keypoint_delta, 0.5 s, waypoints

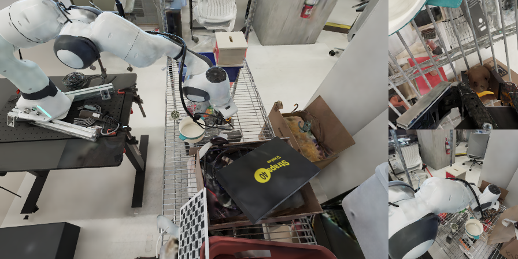R 146 733 588, 21 96 20, 25 -25 94, 35. Camera 754, 0 81 58, 100 0 0

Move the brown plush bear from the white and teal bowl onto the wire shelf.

R498496498492509469508491531
